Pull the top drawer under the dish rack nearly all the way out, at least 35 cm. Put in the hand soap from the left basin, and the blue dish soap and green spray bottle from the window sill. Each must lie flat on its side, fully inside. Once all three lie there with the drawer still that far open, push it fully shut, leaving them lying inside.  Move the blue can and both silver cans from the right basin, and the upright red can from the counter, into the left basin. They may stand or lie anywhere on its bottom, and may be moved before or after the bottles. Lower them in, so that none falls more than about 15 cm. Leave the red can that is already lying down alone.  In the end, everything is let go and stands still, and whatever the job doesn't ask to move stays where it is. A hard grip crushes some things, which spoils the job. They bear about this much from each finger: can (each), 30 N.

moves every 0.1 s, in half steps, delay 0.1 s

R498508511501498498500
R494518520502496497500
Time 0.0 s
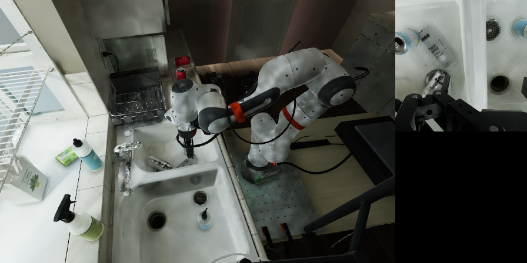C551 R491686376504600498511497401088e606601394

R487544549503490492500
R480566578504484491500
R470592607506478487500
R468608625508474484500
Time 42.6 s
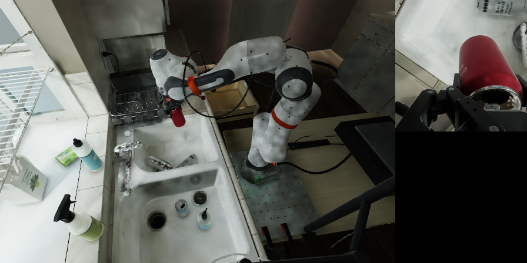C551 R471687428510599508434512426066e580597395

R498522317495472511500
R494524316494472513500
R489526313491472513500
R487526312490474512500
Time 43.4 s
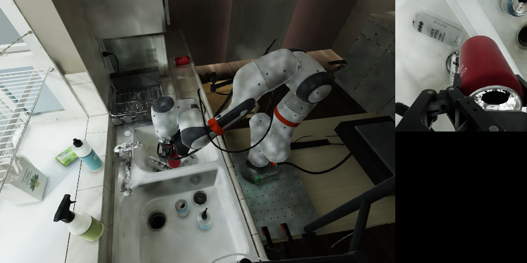C551 R468694370495600508462506408066e585597391

R474532310491474506500
R470534310491474506500
R465534309491474506500
R461534309492474504500
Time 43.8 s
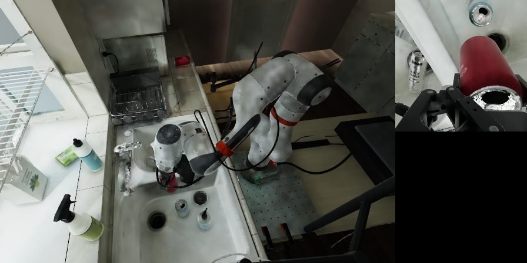C551 R467699342487599505478502402066e579597387

R461552319493474503500
R461570330496474502500
R462606355499476502500
R463632370500476500500
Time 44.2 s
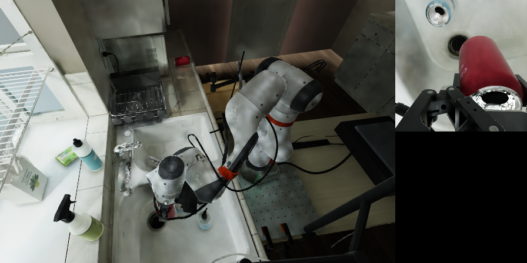C551 R466708312482598500496499400066e566599379

R466654384500476500500
R467666390500478500500
R470670401500480500500
R468670410501482498500
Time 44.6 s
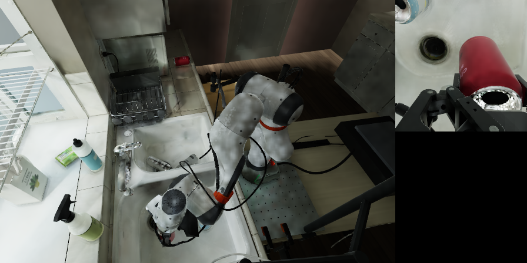C551 R465728298481598498509499400066e552605370

R467662433501488498500
R464656452
R463640473
R464626486
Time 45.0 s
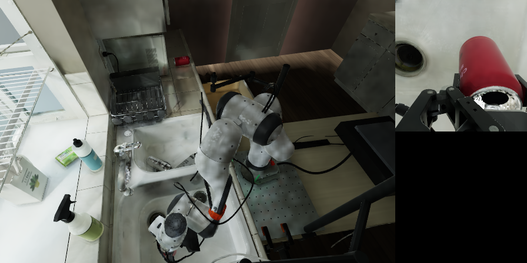C551 R466752288482598496518499402066e538615360

R466602494
R468582498
R469556499
R469540499
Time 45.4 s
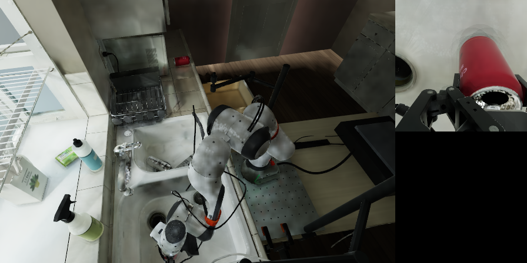C551 R465766286483598496518499402066e531624354

R470524502
R472514503
R475514505
R477514506
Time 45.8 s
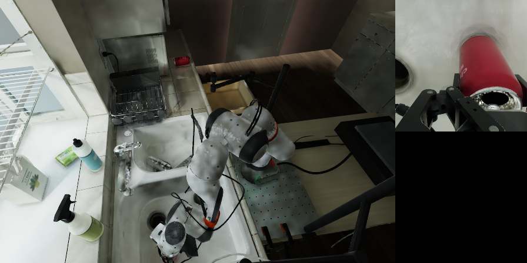C551 R465768286482598495518499402066e530626352

R477514506
R477514506
R480514506
R487514506
R495512504
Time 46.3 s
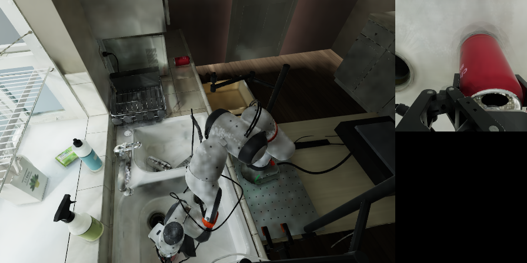C551 R461769286481598496516499401066e529627352

R502512504
R505512503
R507512504
R507510504
R507510504503500499522
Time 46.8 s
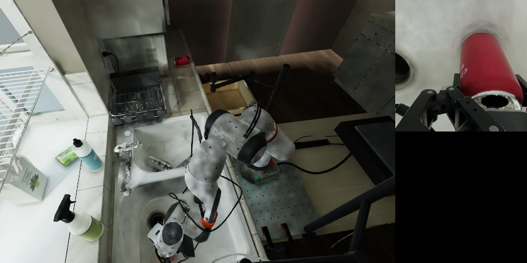C551 R461769286481598496516499401066e529627352

R507510504503500499522
R507498504501500498519
R504478501500500500510
R507440500499500497500
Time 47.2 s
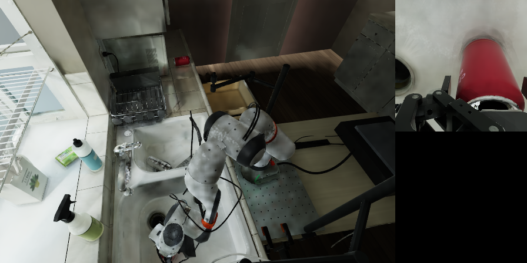C551 R462772287482598497516500401088e529628351

R514412504499500494500
R537380517497502479500
R554354531495502463500
R575348550496500445500
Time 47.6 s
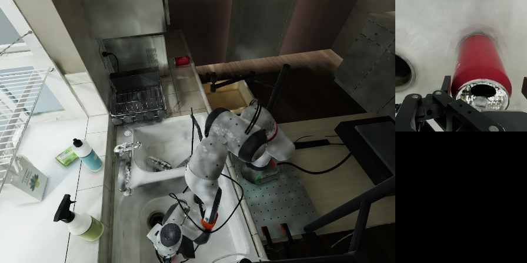C551 R463765286486599497514499401088e530625355

R591350565495498432500
R604378571499490425500
R606404568503484423500
R608440562508476422500
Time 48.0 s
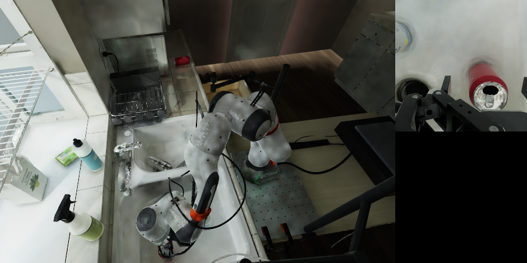C551 R474747295520598499511497401088e532617366

R607464556511470421500
R599488546513464422500
R590504538514462421500
R571516530514462428500
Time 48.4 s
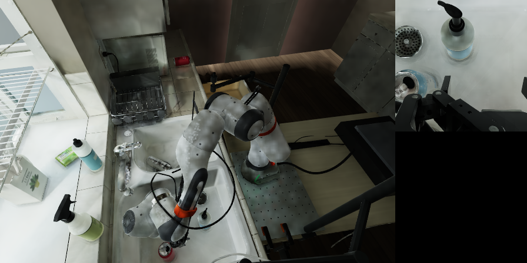C551 R490742308554583516524503403088e527621367

R553524525515462438500
R530520513511468454500
R517512504505474467500
R503496495499482480500
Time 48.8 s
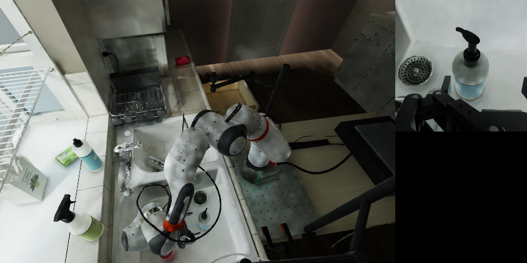C551 R500748314572561534540504409088e517635361

R497484493496488488500
R493474493493492493500
R494472494492494494500
R496474495492496494500
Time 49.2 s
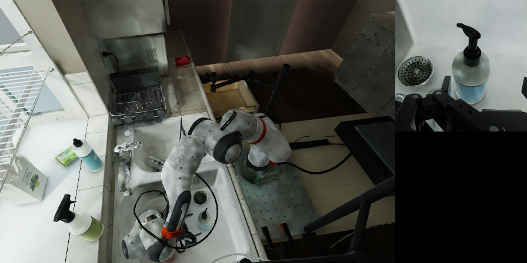C551 R500750314573556538544504410088e515641359

R498476496493496496500
R501480496493496496500
R502484497
R505490496
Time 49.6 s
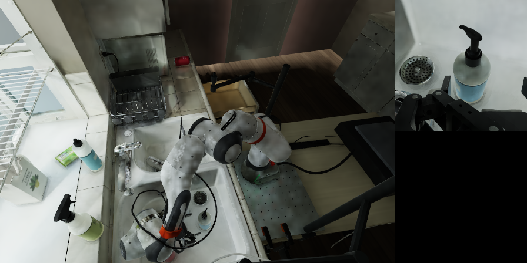C551 R499748314573556539546501411088e515641359

R507492497
R506494499
R506494499
R504496501
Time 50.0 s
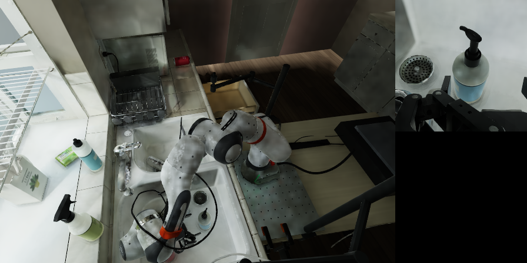C551 R499747313573556539547500412088e515641358

R506498502
R505500503
R505500503
R502500504
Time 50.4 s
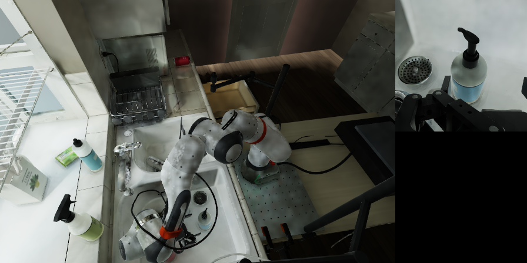C551 R499747313573556538547499412088e515640358

hold
hold
hold
hold
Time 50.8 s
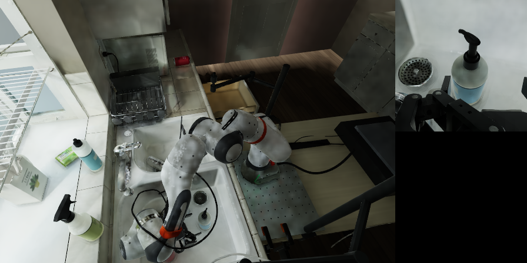C551 R500746313574556538546500411088e515640359

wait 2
R508518506
R517534514500498500500
R531562525500494500500
R542582535500492500500
R547594538499490502500
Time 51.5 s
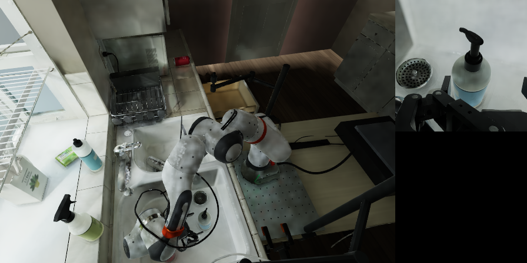C551 R503751315574555539547500412088e515640359

R546596540501490503500
R542584537501490503500
R538572533501492503500
R528556526499492504500
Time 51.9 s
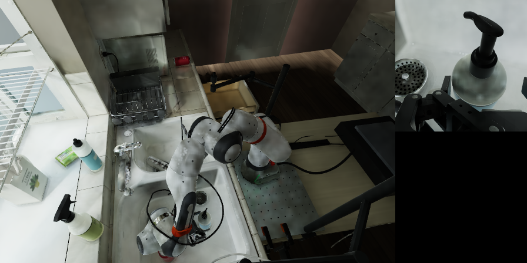C551 R511762321574554540548499412088e515640359

R520544520499492504500
R507530512498492503500
R497518508498492503500
R491514503498494503500
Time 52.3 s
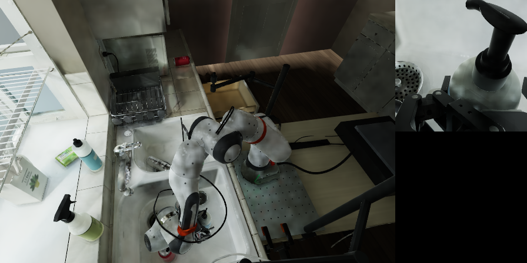C551 R516767324574554540548499412088e515641359

R486512503498494506500
R487512501498494506460
R489510502499494504460
R492508502498494503460
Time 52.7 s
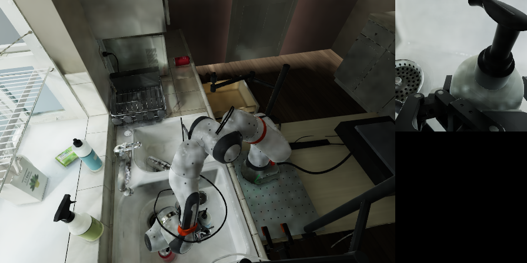C551 R516768324573555540548500412079e515641359

R496506499499496502460
R499492494499498502460
R499478494500498500460
R501456496500500500460
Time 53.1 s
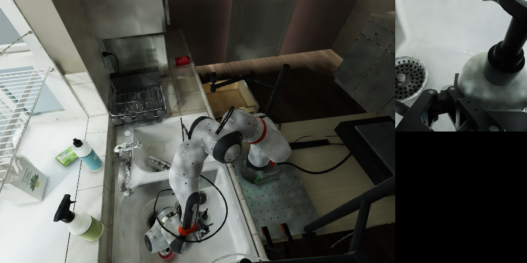C551 R515768324572555542550500414064e515640359

R499432497
R500420500
R502414504
R508430506
